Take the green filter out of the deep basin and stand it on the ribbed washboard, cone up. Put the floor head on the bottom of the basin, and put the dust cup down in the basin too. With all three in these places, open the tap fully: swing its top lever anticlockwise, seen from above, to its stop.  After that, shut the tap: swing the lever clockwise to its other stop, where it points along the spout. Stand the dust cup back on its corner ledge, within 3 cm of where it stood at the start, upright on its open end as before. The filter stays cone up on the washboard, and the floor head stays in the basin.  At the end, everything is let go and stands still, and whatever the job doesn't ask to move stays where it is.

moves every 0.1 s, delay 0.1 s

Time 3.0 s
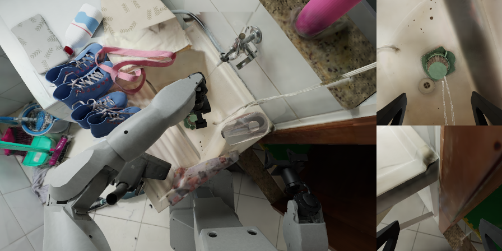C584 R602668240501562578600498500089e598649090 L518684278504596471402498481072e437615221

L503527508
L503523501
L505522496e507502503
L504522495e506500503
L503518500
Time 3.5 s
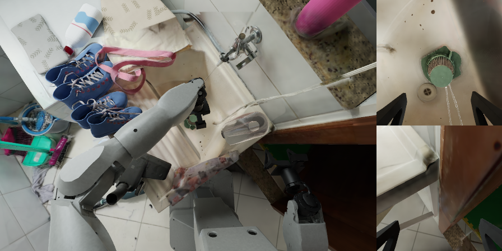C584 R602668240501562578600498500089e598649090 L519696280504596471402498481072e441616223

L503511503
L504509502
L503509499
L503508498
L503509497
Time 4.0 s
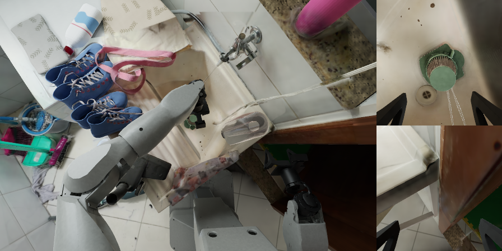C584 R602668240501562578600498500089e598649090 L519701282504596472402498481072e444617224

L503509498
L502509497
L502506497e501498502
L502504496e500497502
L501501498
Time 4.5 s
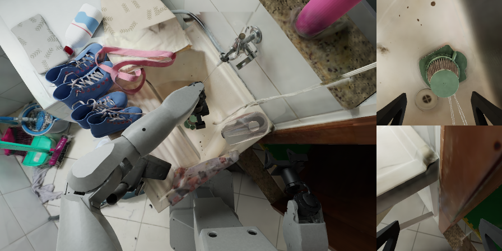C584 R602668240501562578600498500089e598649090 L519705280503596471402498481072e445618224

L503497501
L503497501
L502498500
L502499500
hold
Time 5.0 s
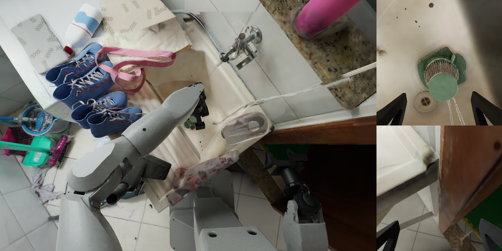C584 R602668240501562578600498500089e598649090 L519706280503596471402498482072e445617224

hold
hold
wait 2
L498511500493501498500
L495522500486501497500
L494527501486500499500
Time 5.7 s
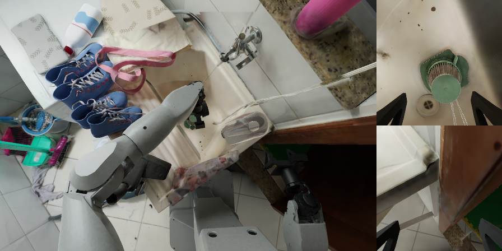C584 R602668240501562578600498500089e598649090 L519707281506594465402500483072e447618224

L497527498487501499500
L501524492492501500500
L504521490
L502512492500500501460
L498506496500500501460
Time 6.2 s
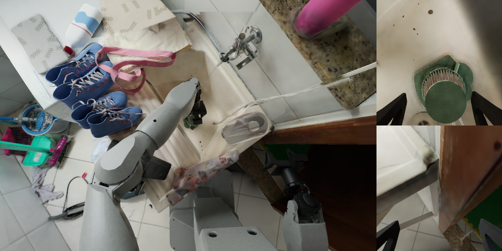C584 R602668240501562578600498500089e598649090 L519717280508588452401500484065e458622226

L496502499500500501467
L497502499500500500480
L497502499500500500481
L497502499500500501481
L496488500
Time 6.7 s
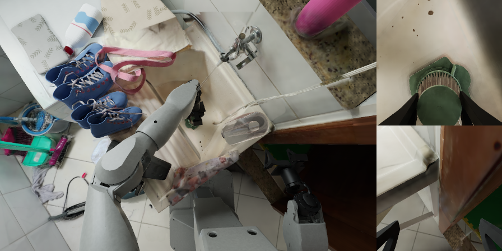C584 R602668240501562578600498500089e598649090 L520717279508588452401500483045e458622226

L497476500
L498469501
L498465505
L500476505e489484507
L501490504e496490506
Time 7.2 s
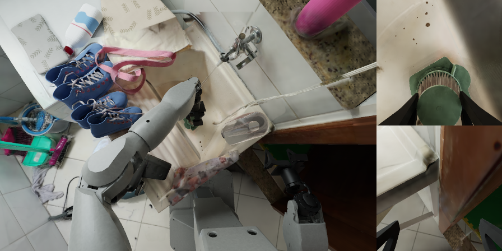C584 R602668240501562578600498500089e598649090 L519706278507587452401499484045e452619226

L499499502
hold
hold
hold
L499479498
L496457497
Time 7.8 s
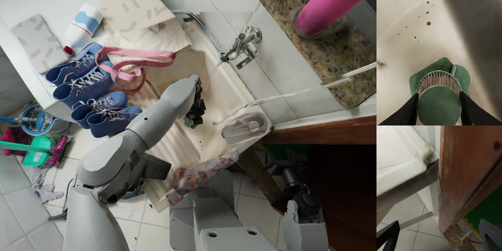C584 R602668240501562578600498500089e598649090 L518705279506588452401498484045e450615228

L494445498
L489440507
L486444501501498501490e470463505
L483449492500498502490e469462503
L478454485498495507490
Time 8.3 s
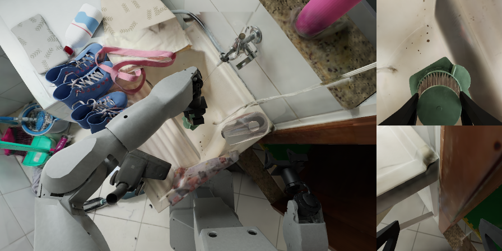C584 R602668240501562578600498500089e598649090 L515681275507587451402498483045e438604228

L474457483497491511490
L471466478495489512490
L469472475495489512490
L468483476495490512490e475479490
L468491478496491511490e477482489
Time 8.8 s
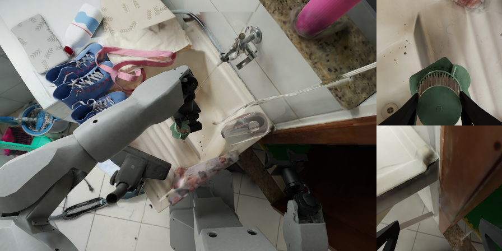C584 R602668240501562578600498500089e598649090 L503664263499583444408477468045e425593225

L476494485497494508490
L481500490498495505490
L483507491498495505490
L485510490498496505490
L487508492498497504490
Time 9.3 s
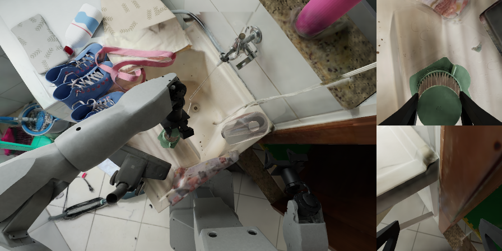C584 R602668240501562578600498500089e598649090 L493664256495579439416464460045e418589221

L491506495499498503490
L493506496
L495507497
L496507497
L496508497
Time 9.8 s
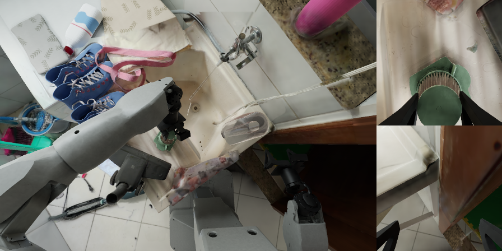C584 R602668240501562578600498500089e598649090 L489667254494578438418460458045e416590219

L496507497
L496507497
L497505498e498507496
L498502499e499506496
L499501499
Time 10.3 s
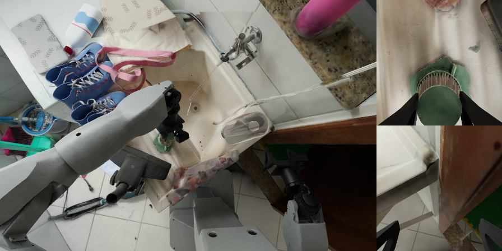C584 R602668240501562578600498500089e598649090 L488670253494578438418461458045e416591218

L498501499
hold
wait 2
L499500500500500500524
L499500500500500500524
L500500500500500500519
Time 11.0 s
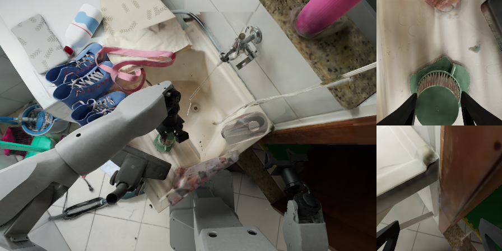C584 R602668240501562578600498500089e598649090 L488670253494578438418461458057e416592217

hold
hold
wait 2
L505481504503500494500
L510463507507500489500
L498449501510498490500
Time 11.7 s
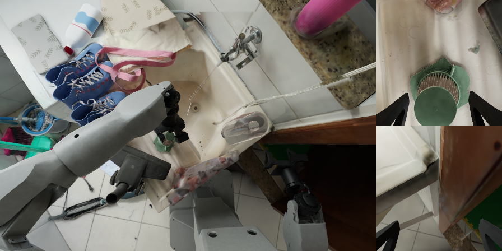C584 R602668240501562578600498500089e598649090 L490667252497579439416465458067e414591215

L483444497512496494500
L472445489512495497505
L468447486512494498505
L466450482512494497506
L464450480513494496500e461472442
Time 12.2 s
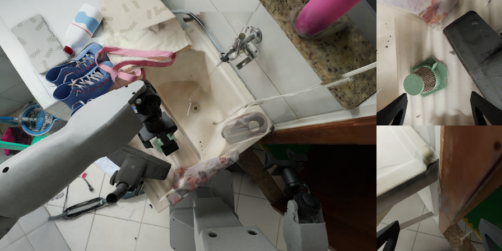C584 R602668240501562578600498500089e598649090 L483643249508589455416482449071e399579201

L463460478512494497500e464476439
L463469475512494497500e467480436
L463475474511495497500e471483433
L472483479508496498500e480488449
L472490478508496498500e482490447
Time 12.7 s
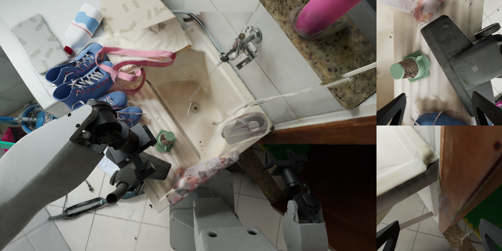C584 R602668240501562578600498500089e598649090 L470629239515594470419494441073e386571178

L471495477508497498500
L469499475507497498500
L478499482505497499500
L478501482505496499500
L477502479506497498500
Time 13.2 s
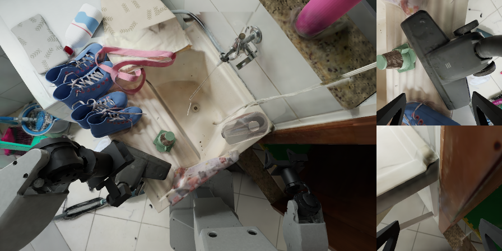C584 R602668240501562578600498500089e598649090 L458627230518597483422504437073e381567153

L472502474506497498500
L476503479504497500500
L481502483503497499500
L487502485503498498500
L487502486503498499500
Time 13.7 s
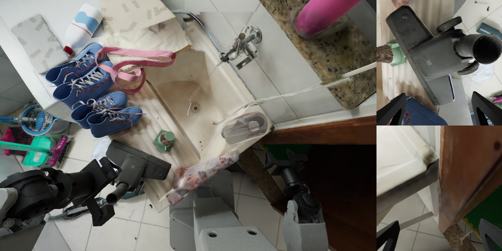C584 R602668240501562578600498500089e598649090 L448627221521597493424512436073e381564133

L486502488e503489474
L490502490502499500500e503490480
L493503491
L494503490500499499500
L494501494
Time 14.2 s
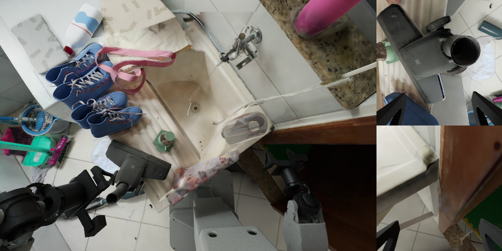C584 R602668240501562578600498500089e598649090 L443628216522597497426515435073e383561122

L494501494501499500500
L494501494502499500500
L496501495
L498501497
hold
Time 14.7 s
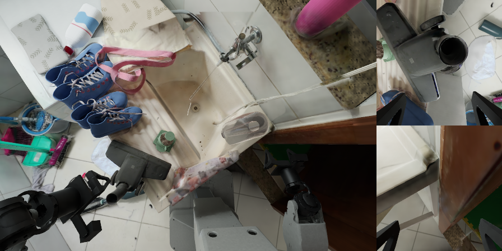C584 R602668240501562578600498500089e598649090 L440628214522597499427516434073e384560116

hold
hold
L505509493
L509518487
L511523481499499499500
L510523481
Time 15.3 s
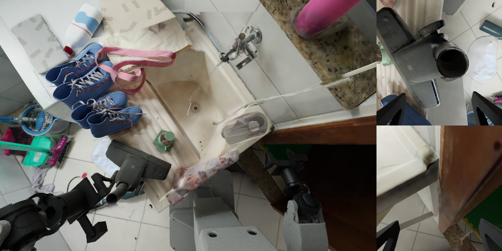C584 R602668240501562578600498500089e598649090 L443633211523597500426517435073e384559115

L508518485e501487498
L507514488e500485502
L506513489
L506515487
L504508493499500500460
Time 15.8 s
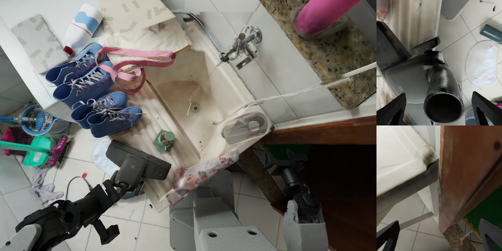C584 R602668240501562578600498500089e598649090 L447641205523597499427517434073e385556114

L501502499500499500460
L500500501500499501460
L500499501500500501475
L500499501500500500476
L500499501500500500476
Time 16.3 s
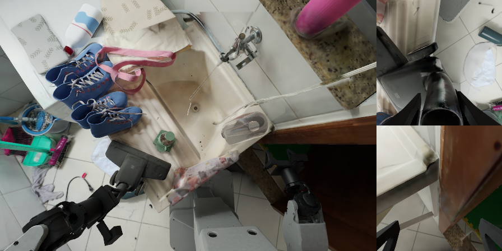C584 R602668240501562578600498500089e598649090 L448642204523597499428517433040e385556114

L500485503
L501471504
L504463507e502490495
L505460508503500499490e502490495
L502478503
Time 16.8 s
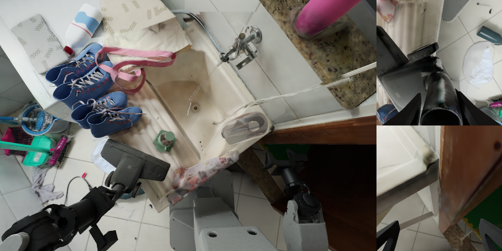C584 R602668240501562578600498500089e598649090 L448631206522598499427516433040e385554114

L501496497
hold
L501499501
L501499501
L501498501
hold
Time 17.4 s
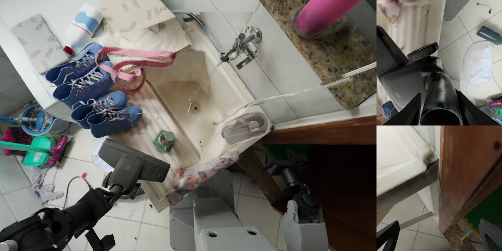C584 R602668240501562578600498500089e598649090 L448628205522598499427515433040e385553114

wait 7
L514499506500502500490
L527498513500504500490
L538498517500507499490
L530499511500506498490
L526499510499505500490
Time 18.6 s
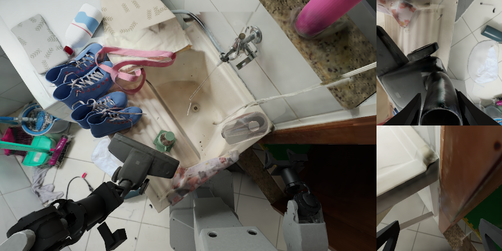C584 R602668240501562578600498500089e598649090 L458627210523597498424517437040e382557124

L527498512499504501490
L536498517500506500490
L529498513501505498490
L525499511500505500490
L525499515500505501490
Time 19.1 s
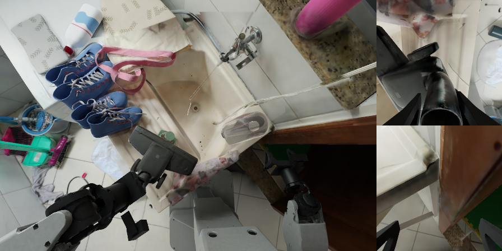C584 R602668240501562578600498500089e598649090 L471626216523597496420517442040e380564144

L535498519500507500490
L529499515501505499490
L523500517500505500490
L521501523500505501490
L527501530501506500490
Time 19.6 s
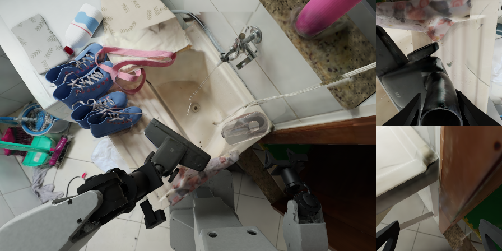C584 R602668240501562578600498500089e598649090 L482626223522597493415516449040e382570163

L523500521501505499490
L516502521500504500490
L512504528500504501490
L515505537500504501490e518517537
L514503525501503500490e514514527
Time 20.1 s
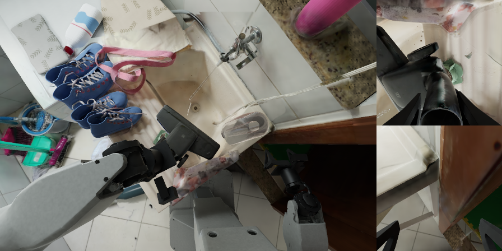C584 R602668240501562578600498500089e598649090 L490626237521597492412516455040e388576180

L510505523500503500490
L504509525498504500490
L504510537499503501490
L506506528
L506505525500503500490
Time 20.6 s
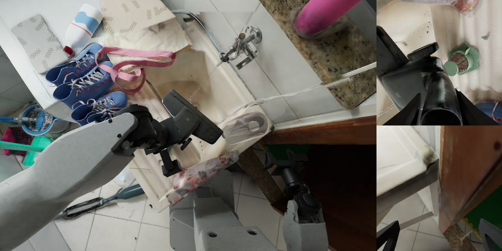C584 R602668240501562578600498500089e598649090 L493629252521597492410516459040e394581192

L505506528500505500490
L502508538500503501490
L504505527
L506505525500503500490e512497518
L506508528500505500490e514497521
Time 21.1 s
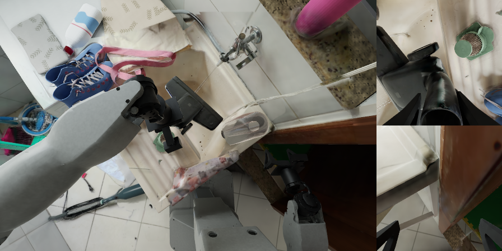C584 R602668240501562578600498500089e598649090 L494632265521597490408516464040e400583201

L504508538501504500490
L504504528
L506512522500502500490
L508521521
L508529526500502501490
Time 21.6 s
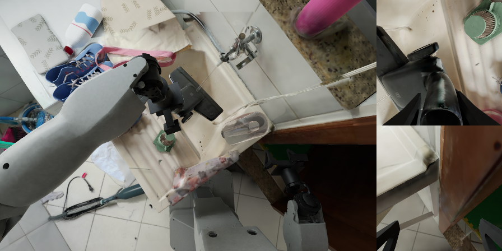C584 R602668240501562578600498500089e598649090 L495636279521597490406517469040e405584209

L507521515
L508524507e510505509
L510529506e510508508
L507535510
L505526506
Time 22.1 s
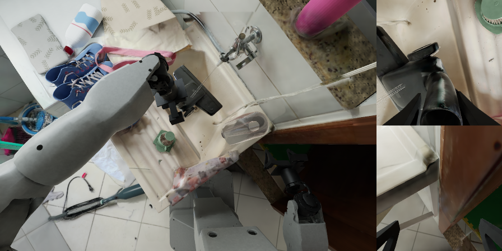C584 R602668240501562578600498500089e598649090 L497650286520598490406516471040e411588214

L507527501
L508532501
L509539503
L505530499
L505529498
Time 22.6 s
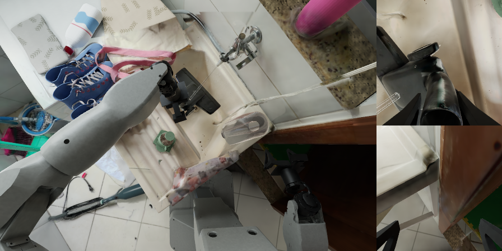C584 R602668240501562578600498500089e598649090 L499665288519598490406516471040e415594216

L505531501
L505538503e513522500
L504530497e510519499
L505530496
L506535496
